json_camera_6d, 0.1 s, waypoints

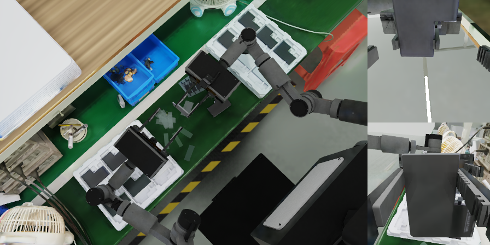R 2 -43 957, -66 75 -6, -75 -65 10, 43. L -48 -6 965, 65 -76 -9, -75 -65 10, 87. Camera 1187, 0 -25 -97
{"right": {"position": [0.002, -0.043, 0.957], "rotation": [-0.034, -0.106, -0.994, -0.753, -0.651, 0.095], "gripper": 0.043}, "left": {"position": [-0.048, -0.006, 0.965], "rotation": [0.130, 0.000, 0.991, -0.749, -0.655, 0.099], "gripper": 0.087}}

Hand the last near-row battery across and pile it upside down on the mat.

{"right": {"position": [0.002, -0.043, 0.957], "rotation": [-0.037, -0.106, -0.994, -0.751, -0.653, 0.098], "gripper": 0.031}, "left": {"position": [-0.048, -0.006, 0.965], "rotation": [0.134, 0.000, 0.991, -0.748, -0.656, 0.101], "gripper": 0.086}}
